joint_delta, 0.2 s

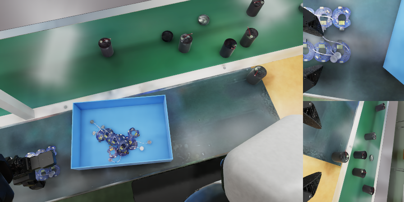R joints 32 -8 -60 -138 -1 44 77, 268 -451 218, 75 30 -59, 36 -93 -2, 92. L joints 88 93 47 -83 6 0 -46, 280 586 10, -3 -1 -100, -100 -7 3, 63. Camera 139 166 966, 33 -8 -94, -25 -97 0

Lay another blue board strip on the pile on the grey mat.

L494492504492494502491501
